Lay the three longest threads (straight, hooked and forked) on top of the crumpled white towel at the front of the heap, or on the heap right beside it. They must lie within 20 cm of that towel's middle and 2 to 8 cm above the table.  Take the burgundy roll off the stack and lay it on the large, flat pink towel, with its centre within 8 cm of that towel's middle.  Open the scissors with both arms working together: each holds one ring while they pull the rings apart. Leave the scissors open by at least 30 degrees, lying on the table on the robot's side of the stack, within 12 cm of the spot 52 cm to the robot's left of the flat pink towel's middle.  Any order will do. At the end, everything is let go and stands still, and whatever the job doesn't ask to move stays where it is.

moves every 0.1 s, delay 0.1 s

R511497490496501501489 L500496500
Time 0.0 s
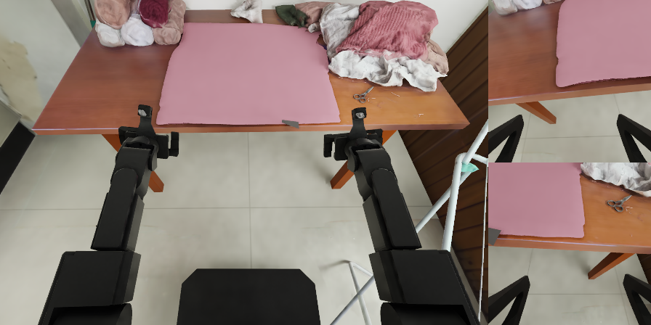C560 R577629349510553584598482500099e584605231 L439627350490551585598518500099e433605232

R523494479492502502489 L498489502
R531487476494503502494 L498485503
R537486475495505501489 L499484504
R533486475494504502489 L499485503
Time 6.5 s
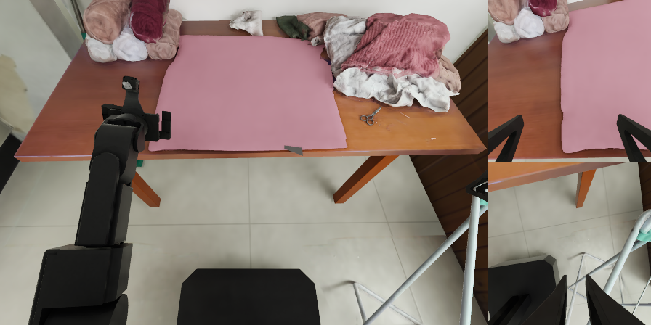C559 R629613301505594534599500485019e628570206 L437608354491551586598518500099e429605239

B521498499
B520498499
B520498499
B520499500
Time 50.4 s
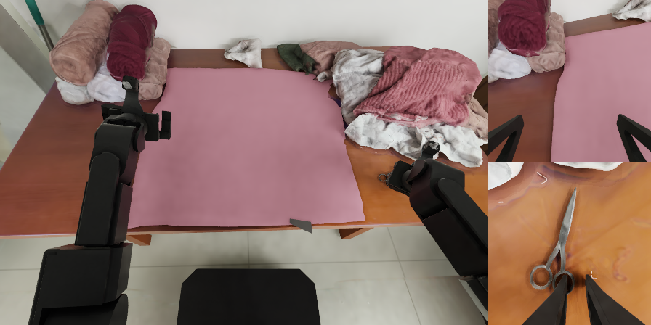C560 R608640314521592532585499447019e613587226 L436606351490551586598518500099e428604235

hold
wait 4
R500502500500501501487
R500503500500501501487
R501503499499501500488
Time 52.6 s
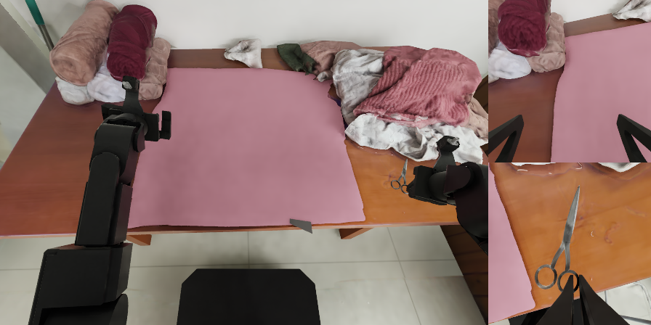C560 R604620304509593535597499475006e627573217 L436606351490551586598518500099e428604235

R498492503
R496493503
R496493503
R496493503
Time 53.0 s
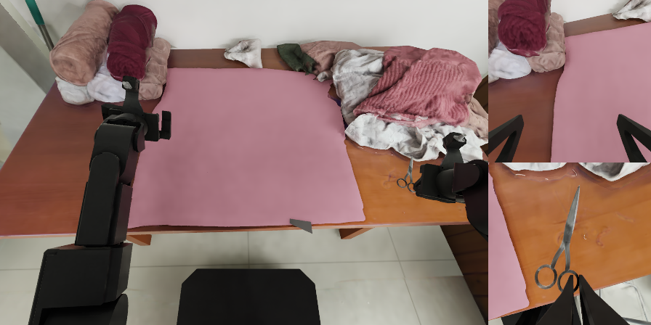C560 R604620304509593535597499476006e629571217 L436606351490551586598518500099e428604235

R498494503
R500496502
R501498501
R501498501
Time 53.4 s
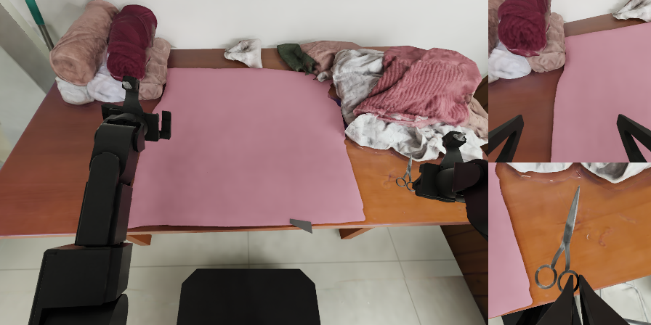C560 R603619304509593536597500477006e629571217 L436606351490551586598518500099e428604235

R501498501
R501498501
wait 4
R485499500500495500495 L502500493502502504492
R470499499500491500495 L505500485504505508492
R457501498499487501495 L507500479504506510500
R469501499500491502495 L505503484501504507500
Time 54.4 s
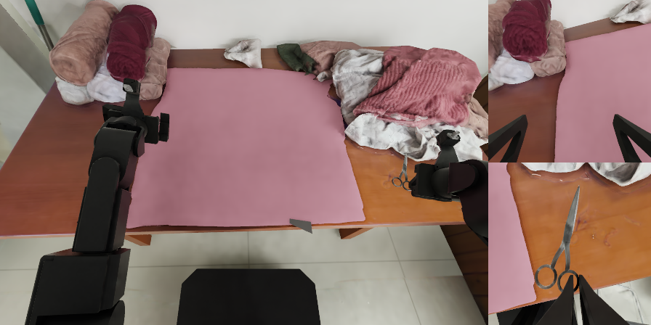C560 R598618304508593536599498484006e628571218 L436606348490546588597525498091e427604232

R471500499500492502495 L507499487503505506491
R466501497499489500495e499502515 L507497485505506509491
R455501498499487501495e497504520 L508498479504506510500
R470500498500491501495 L506503484501504506500
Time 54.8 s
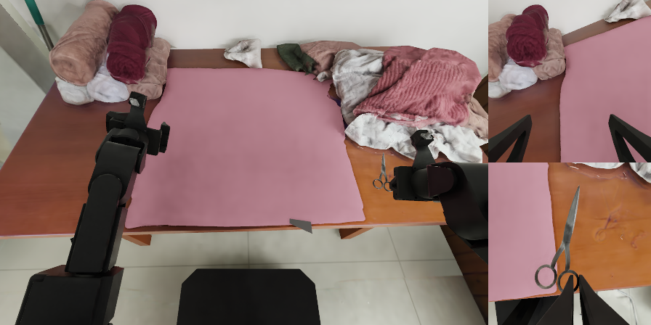C560 R586618303503593537600498497006e627573222 L438605343491540591593535494082e424603226

R472500499500492502495 L506500486502504506491
R465502496499489501495 L507497485505506509491
R455500498499487501495 L509497480505507510495
R469500498499492502495e497502518 L506504484501504506500
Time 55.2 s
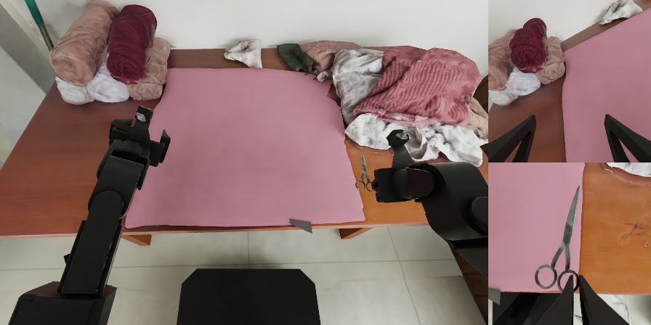C560 R573617303498593537599498511006e625575228 L440605336492534594587548490072e421602218

R471500499500491502495e498500519 L507501486502504506491
R467501495499488499495 L508497485505506509491
R461500496499487500495 L509498480504507509500
R470501497499492502495 L506504484500504506500
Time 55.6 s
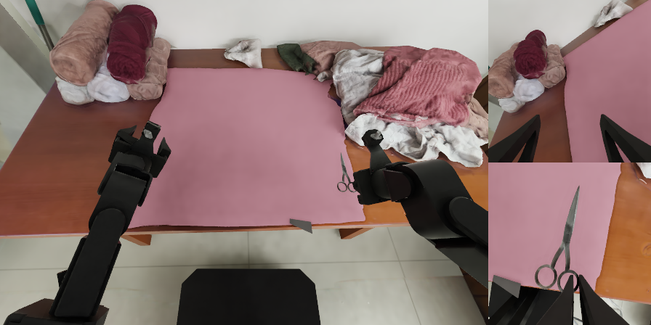C560 R561616303492593536597499524006e623577235 L442605330495529596581557487063e418600213

R470500498500492501495e493503520 L506500486502504506492
R466501497499489500495e491502526 L507497484505505509492
R459498498500486500495 L509499480504506509500
R472500497500492501495 L508505484501505505500
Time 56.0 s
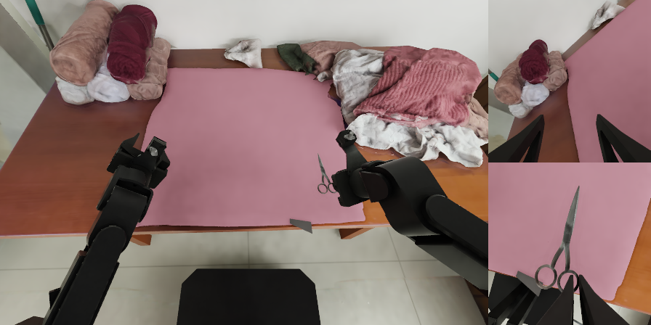C560 R550615303488593536593498536006e619579243 L444605324497524597573566486055e415598207

R470501495499492501495 L507501487502505506493
R467501496499489500495e488502526 L507499484504505509493
R457499498499487501495e483502533 L509501479504506509500
R474501497499491500495 L507505484501504505500
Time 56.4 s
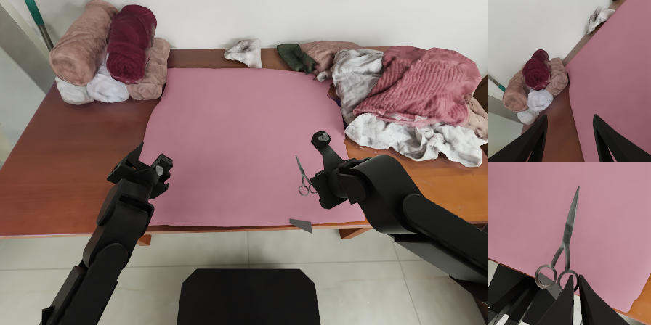C560 R539615302484593534589499546006e614582249 L446605320501519598566574485048e413596203

R473503497499492500495 L506503486502504505495
R468504495498489499495 L507500484504506508495
R458503497499487500495e477502532 L509506478503507510500
R475503500499493500495e488495528 L506505485501504506500
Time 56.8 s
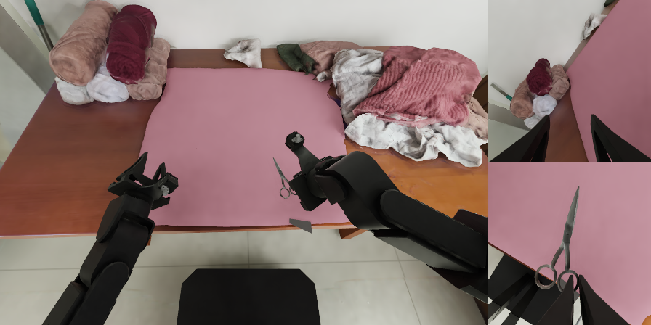C560 R525613301477592532581500559006e607583258 L449605313506513599555583486043e411593197

R478505499498493498495 L506505487501504505500
R470506497498490498495 L508503484504506508500
R459506495498487500495 L508508478502506509500
R475503499499493500495e484493525 L506511484499504505500
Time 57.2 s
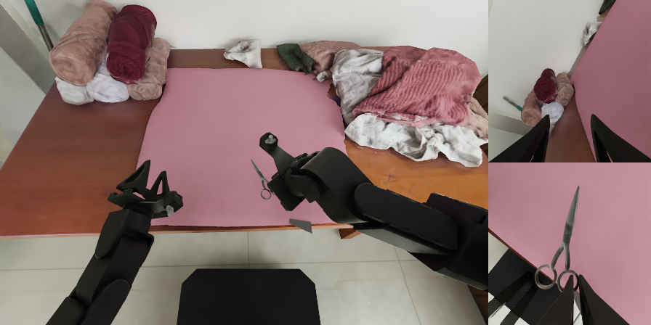C560 R516613301474592529574499567006e602583266 L451605308510509599547587488043e410591194

R478505498498493498495e486489527 L505509486501504506493
R472505498499489497495 L506507483503505509493
R464505498499488498495 L507512478501506510500
R474506496498492499495e480493522 L505512484500504506500
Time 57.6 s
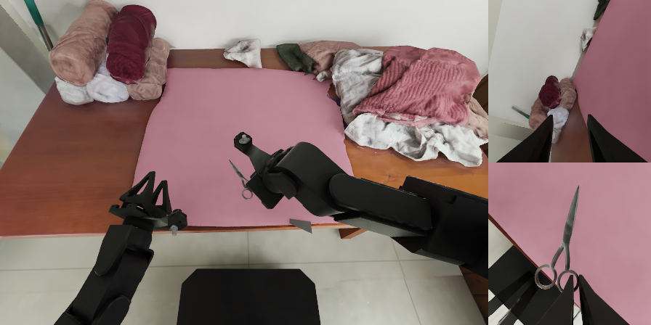C560 R502612300470592525563499578006e593580277 L453607301516505599534593490036e408588190

R477505498498493498495e482488524 L504509486501504505500
R474505500500490497495 L506507483503505508500
R464505498499488498495 L507512478501506510500
R475506495498492498495e478490520 L505512485499504506500
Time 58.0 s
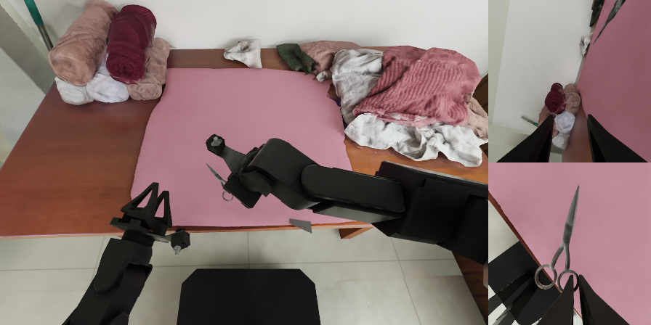C560 R491612299467592521552500585006e585578285 L456608296522502598524597493036e407586187

R478505499499493498495e479485522 L504509486501504506494
R474505501500490497495 L506507483503505509494
R468505500500490498495 L506512479501505509500
R475505497499493498495 L505511484500504506500
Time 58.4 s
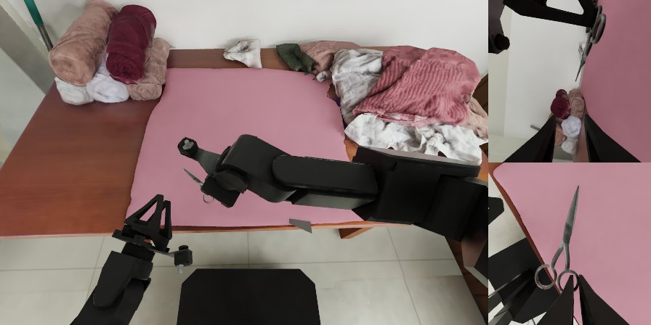C560 R482611299465592517543499590006e577574291 L457609291526500597515599496030e406584184

R484507499499495497495e482486516 L504509488500503505500
R484507500499494498495e483483517 L504506489501504505500
R485504503501494497495 L503507488500503504500
R486504499499496498495 L503508489500503505500
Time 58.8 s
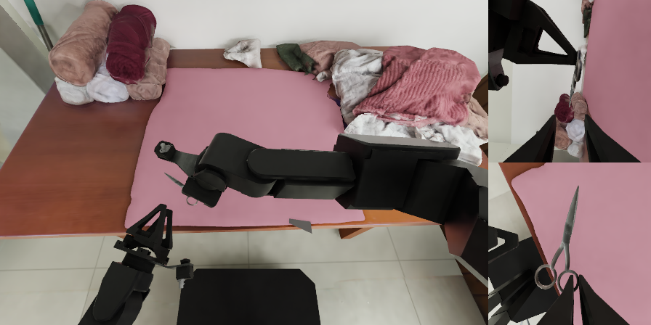C560 R473610299463592514535499594006e569570296 L459610287530499595507600499030e406582182

R490507497498497498495 L503507491500502503500
R493507500499497497495e489488509 L502506492499502503500
R493506500500497497495e489486511 L502506492499502503500
R493504503501497498495 L502505492500502502500
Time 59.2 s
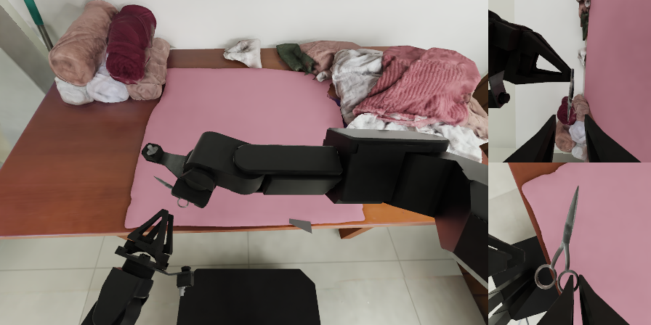C560 R469611298463592512530500595006e565569298 L459611285532499595504600500030e405581181

R493506499 L502505493500502502500
R494507499499498498495 L502507493499502503500
R496506498499498498495e492492505 L502505494
R499506499e494492505 L501504495
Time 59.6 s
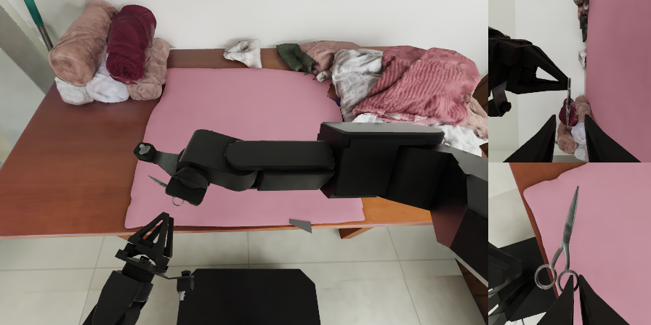C560 R466611298462592510527501596006e562566300 L460611284534498594501600501030e405581181

R502505502 L501504496
R501506500 L501504496
R501506500 L501504497
R501506500 L501504497
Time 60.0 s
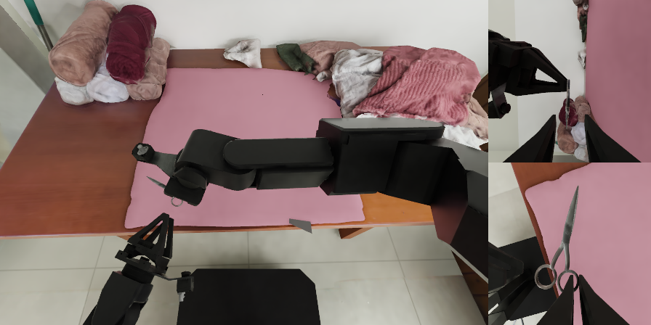C560 R466611298463592511527500596006e562565301 L460611283534499594501600501030e405581181

R501504500 L501503497
L501502498
hold
hold
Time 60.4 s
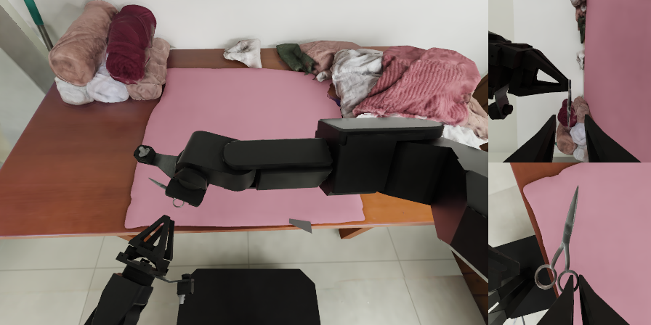C560 R467612298464593510527500596006e561565302 L460612283534500594500600500030e404580181

hold
B505501502
B509504504
B514506505
B517508506
B518510507
B518511507
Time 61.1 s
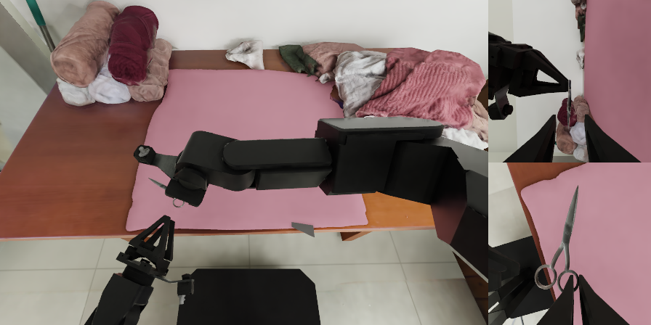C560 R472615299464593510527500596006e567568302 L466615284534500594500600500030e410583181

B517511508
B517511507
B517511507
B518511507
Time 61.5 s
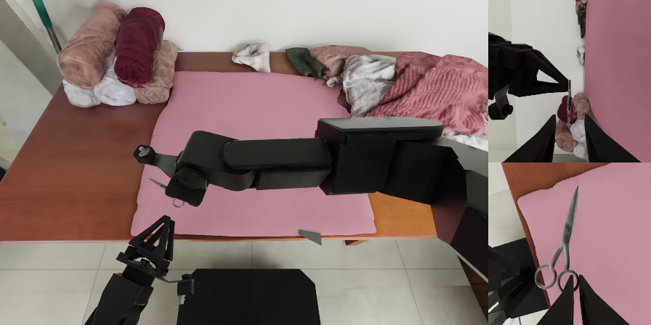C559 R466613301464593510526500597006e561566304 L460613285533500594500600500030e406581182

B518511508
B518511508
B518511508
B518511507
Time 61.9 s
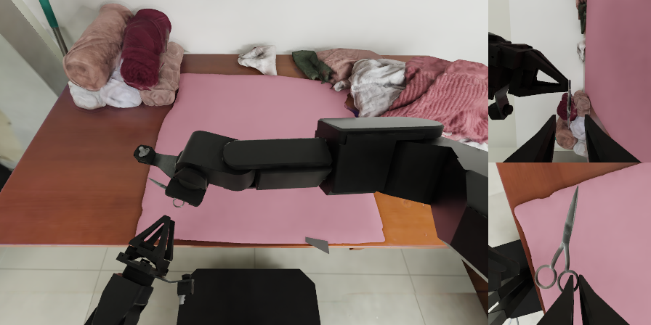C560 R466614298464593510527500596006e561566301 L460614282534500594500600500030e404582180

B518511507
B518511507
B518511507
B517511507
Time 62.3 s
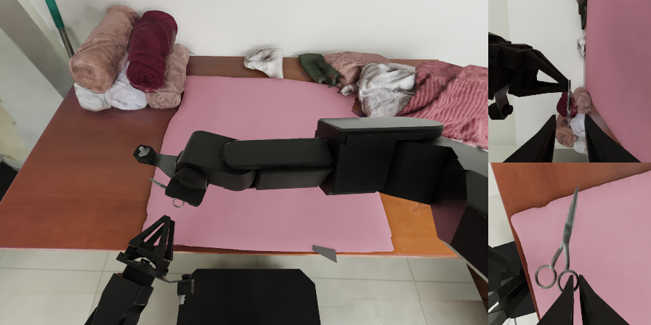C559 R468613299464593510527500596006e562566302 L461613283534500594500600500030e406581181

B517510507
B517510507
B518510507
B518511507
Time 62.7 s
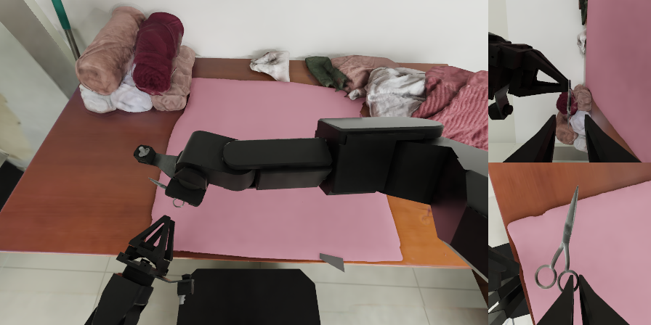C560 R469611299464593510526500597006e564564303 L463611283533500594500600500030e408579180

B518511508
B518511508
B518511508
B518511507
